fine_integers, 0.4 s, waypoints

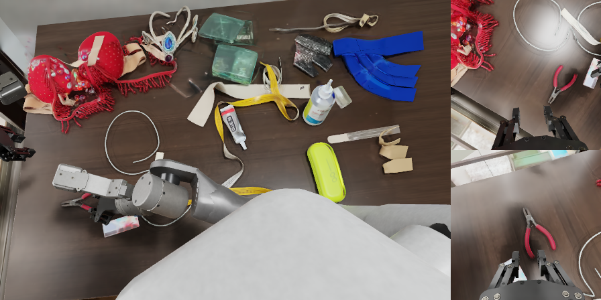R 401 160 104, 47 52 -72, 74 -67 0, 26. L 551 217 201, 5 -33 -94, -98 -18 1, 35. Camera 100 15 874, 31 -19 -93, -53 -85 0
40133,16009,10422,-24281,-10812,-9852,2587,55149,21682,20128,22201,-18519,3816,3536

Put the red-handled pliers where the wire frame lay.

done
